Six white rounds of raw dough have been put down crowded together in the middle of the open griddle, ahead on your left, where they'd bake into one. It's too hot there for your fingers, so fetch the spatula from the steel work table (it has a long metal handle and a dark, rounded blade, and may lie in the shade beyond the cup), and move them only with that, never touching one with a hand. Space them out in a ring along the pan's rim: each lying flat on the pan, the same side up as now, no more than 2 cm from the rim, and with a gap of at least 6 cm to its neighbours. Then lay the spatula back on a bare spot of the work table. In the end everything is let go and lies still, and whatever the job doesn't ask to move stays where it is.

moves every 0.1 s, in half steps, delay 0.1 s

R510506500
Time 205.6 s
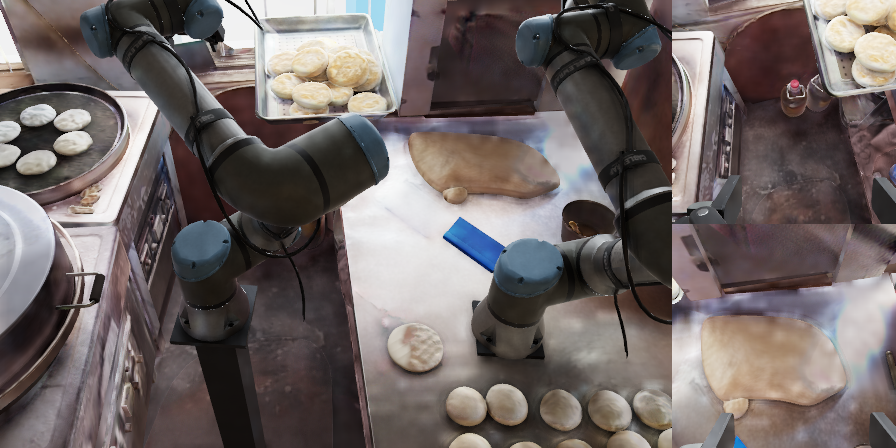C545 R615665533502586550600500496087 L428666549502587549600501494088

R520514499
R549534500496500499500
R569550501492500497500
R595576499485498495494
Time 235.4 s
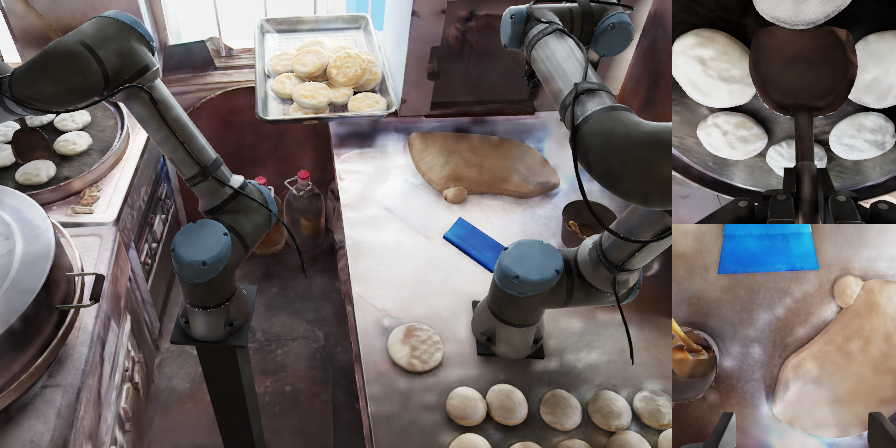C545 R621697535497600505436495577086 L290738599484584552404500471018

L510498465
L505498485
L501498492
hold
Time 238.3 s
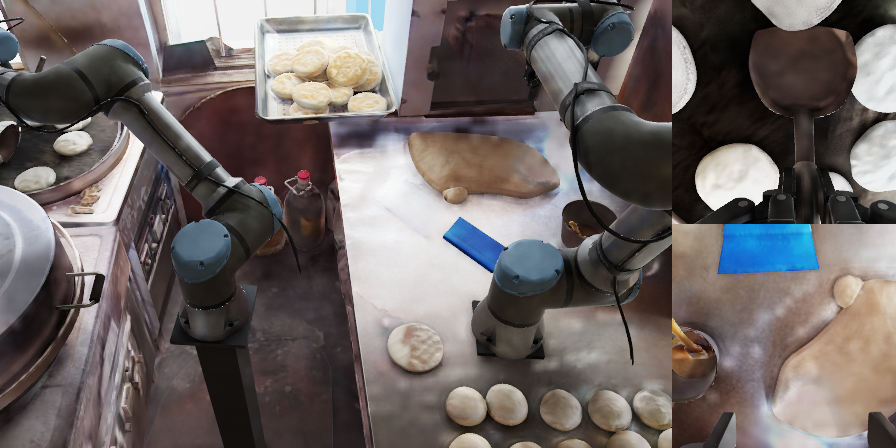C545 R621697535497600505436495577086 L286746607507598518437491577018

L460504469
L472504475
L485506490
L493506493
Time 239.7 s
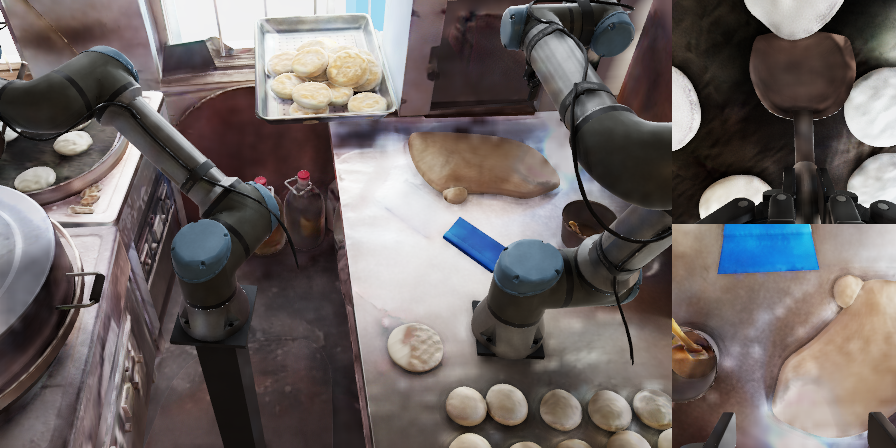C545 R621697535497600505436495577086 L279747601507598517437491577018

L543514519486516510490
L559522522481526515490
L578530517473542526490
L582534509470550534490
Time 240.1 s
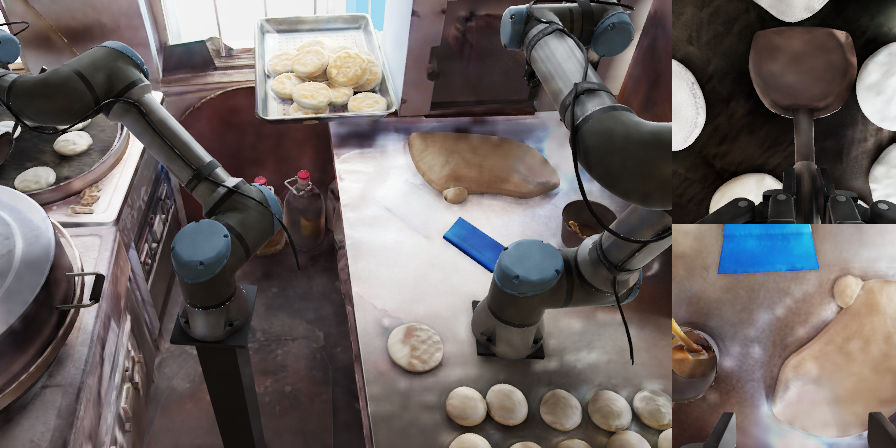C545 R621697535497600505436495577086 L287751604502600507447495585018

L585530486476560533490
L582522471483568528490
L569510452493576519490
L557502450500578514490
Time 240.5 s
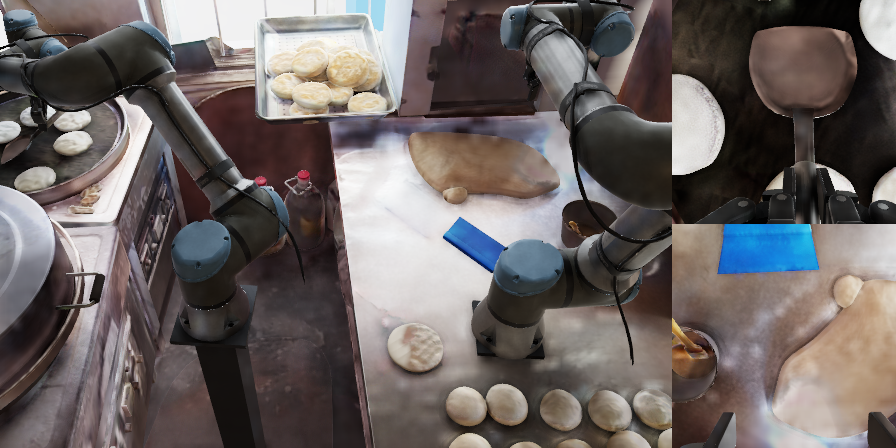C545 R621697535497600505436495577086 L301757601483599496484501599018

L543500458503576509490
L535502471503570507490
L520502515501544504490
L507500546502518502490
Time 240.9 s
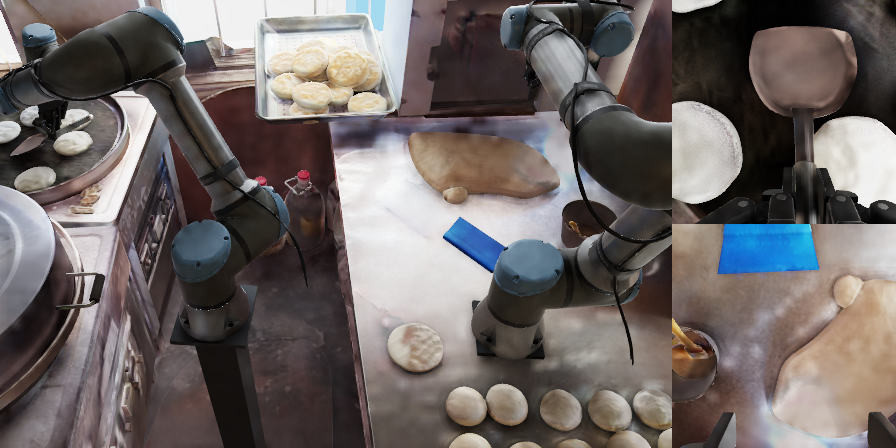C545 R621697535497600505436495577086 L309758594478597506529501596018

L476498559
L457502542
L434500530
L431500525
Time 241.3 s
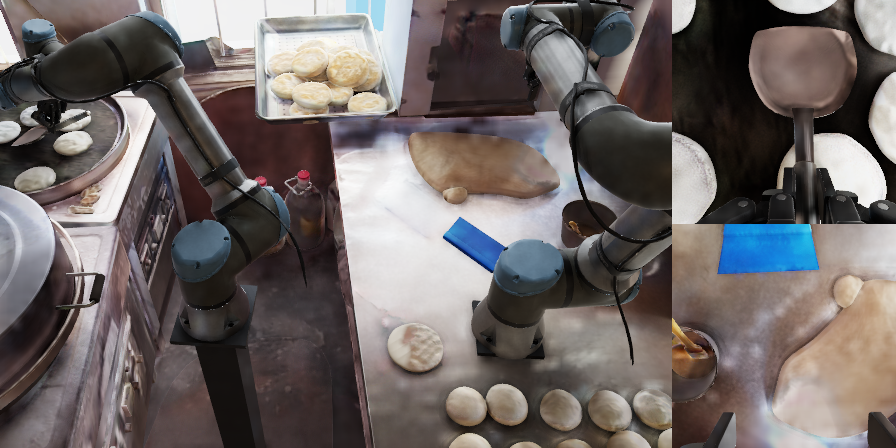C545 R621697535497600505436495577086 L305758603478597507533500594018

L429498523
L429498523
L429498525
L429498525
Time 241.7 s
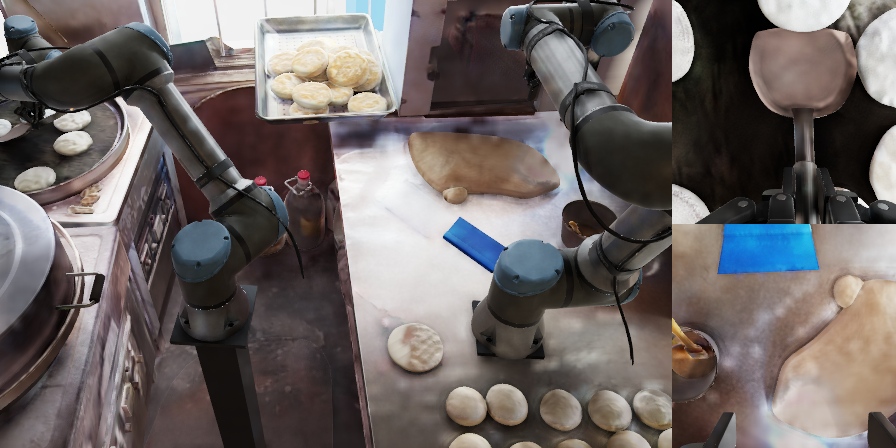C545 R621697535497600505436495577086 L292758607478597507533500594018

L433498524
L436498522
L451500516
L464500512
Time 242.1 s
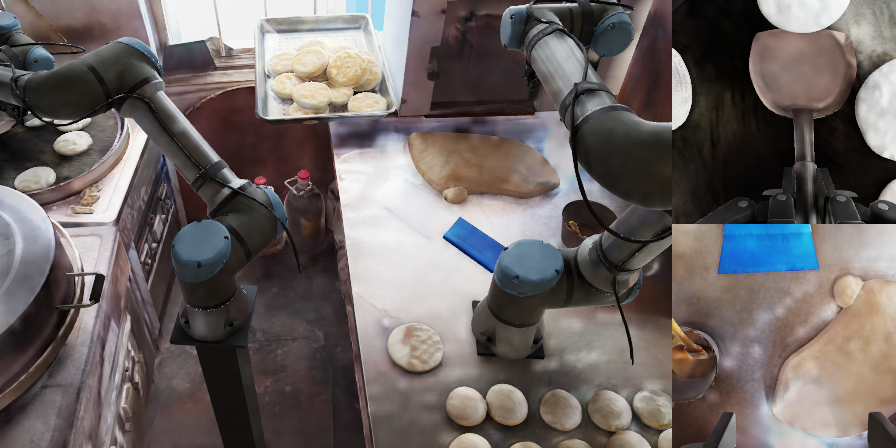C545 R621697535497600505436495577086 L280757612478597507533500594018

L483500505
L491498503
hold
hold
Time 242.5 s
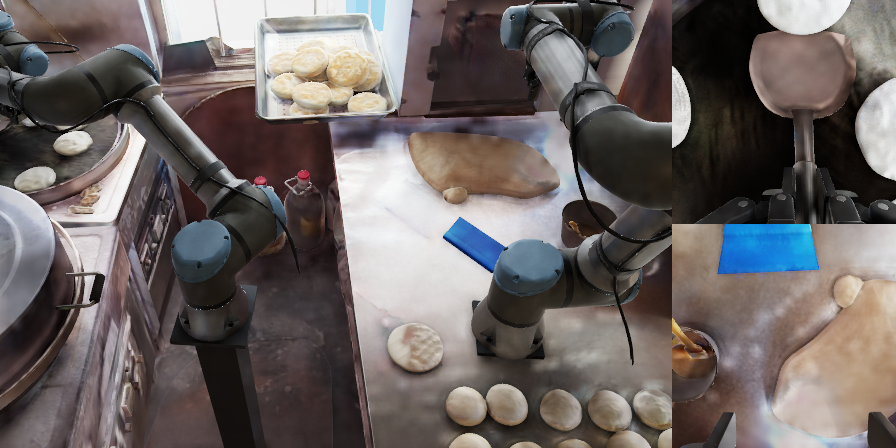C545 R621697535497600505436495577086 L277758613478597507533500594018

hold
L509498491500504500490
L517498481500506500490
L534494451500522500490
L544490428502536500490
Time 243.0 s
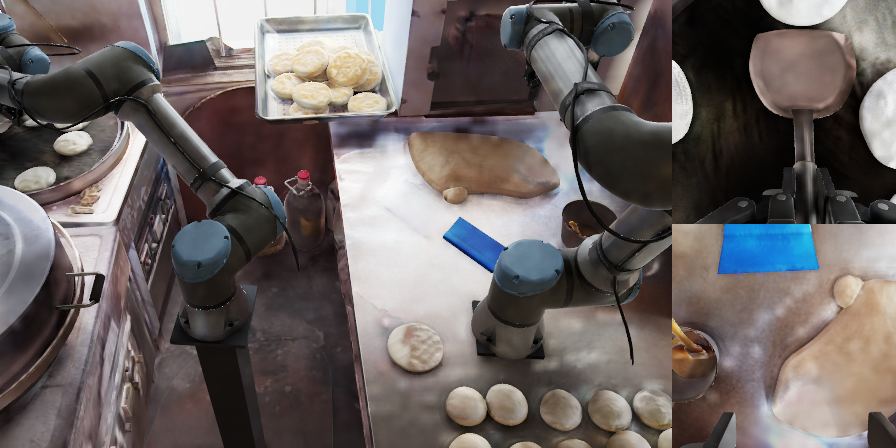C545 R621697535497600505436495577086 L279758610478597508536501593018

L551490397500558498490
L551490383500568500490
L539492385500576500490
L530496400502578500490
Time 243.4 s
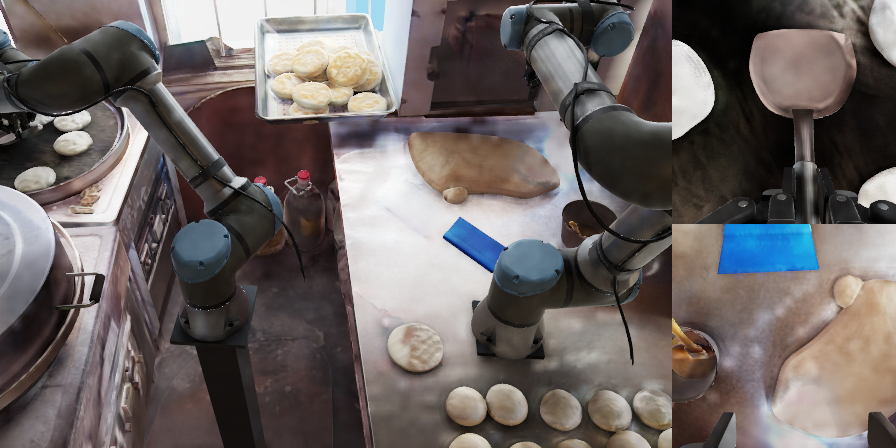C545 R621697535497600505436495577086 L288757592483598515566500575018

L511500435500576500490
L505502456500574500490
L491500507500558500490
L484500538500544500490
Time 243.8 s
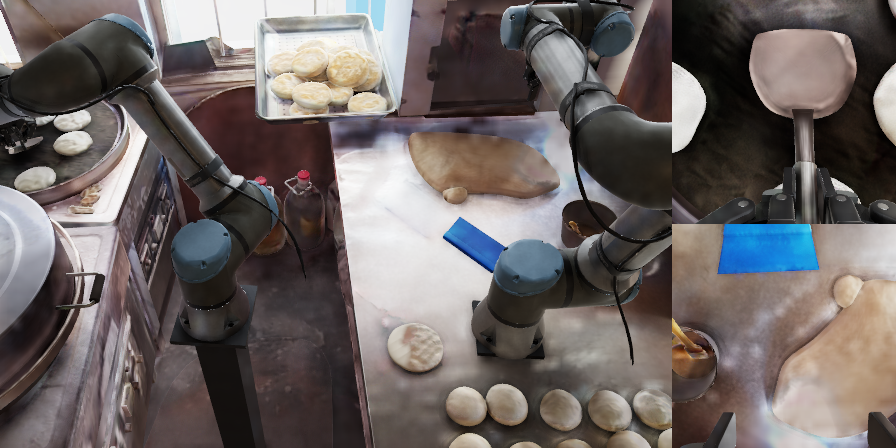C545 R621697535497600505436495577086 L290758580492598521593500536018

L479498566500522500490
L485502566500510500490
L487498569
L486500571
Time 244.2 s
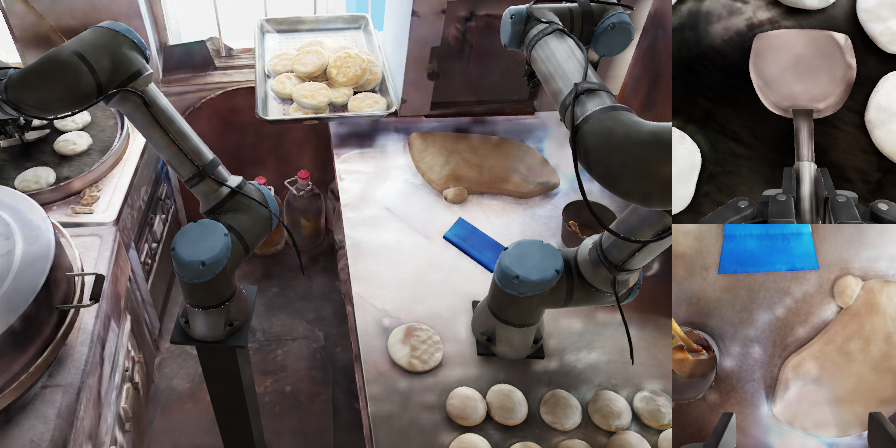C545 R621697535497600505436495577086 L287758590495597522597500522018

L486498573
L486500573
L486498573
L484500572
